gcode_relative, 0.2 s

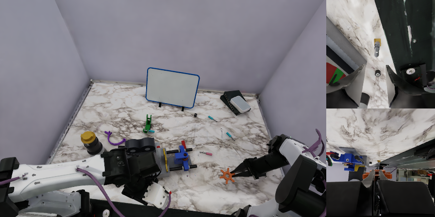R 185 -296 95, -10 52 -85, -95 -31 -7, 7. L 77 88 118, -11 -33 -94, -94 33 0, 37. Camera -77 5 810, 63 4 -78, 9 -100 3

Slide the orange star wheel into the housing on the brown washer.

T1 G91 G1 X16.9 Y11.7 Z-6.8 A0.4 B0.5 C-0.5 S0.0
T2 G91 G1 X0.8 Y0.0 Z-0.2 A0.1 B-0.3 C-0.2 S35.9
